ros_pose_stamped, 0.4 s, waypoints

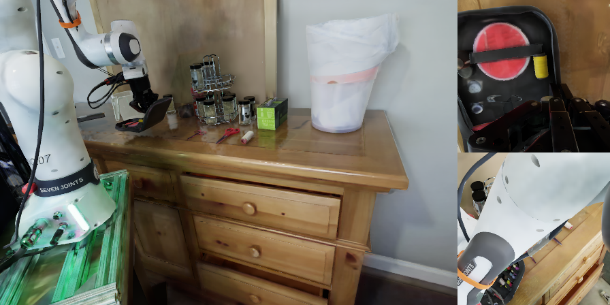R 200 425 54, 4 5 -100, 78 63 6, 5. Camera 219 -593 335, 25 86 -44, 94 -33 -10
pose: {position: {x: 0.1998, y: 0.4249, z: 0.0540}, orientation: {x: 0.432, y: 0.902, z: 0.029, w: 0.007}}
gripper: {position: 0.0054}

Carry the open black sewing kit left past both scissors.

pose: {position: {x: 0.1962, y: 0.4354, z: 0.0361}, orientation: {x: 0.429, y: 0.903, z: 0.030, w: 0.013}}
gripper: {position: 0.0002}
